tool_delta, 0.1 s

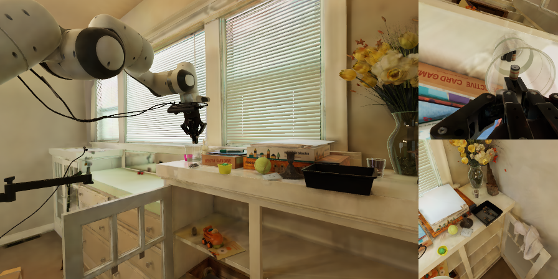R -66 35 963, 9 98 19, -90 0 43, 9. Camera 164, 0 3 100, 100 2 0

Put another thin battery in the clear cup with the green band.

R486512493499496501491
